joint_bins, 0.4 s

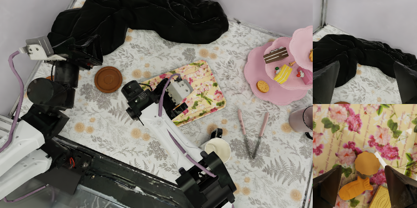R joints 56 134 106 -64 50 93, 329 8 43, 63 -44 -64, -57 -82 0, 69. L joints -14 56 24 38 -27 -21, 351 299 258, 96 26 10, 20 -90 39, 86. Camera 153 2 765, 19 8 -98, 36 -93 0

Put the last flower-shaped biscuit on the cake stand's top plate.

127 130 125 134 128 126 205 128 128 128 128 128 128 255
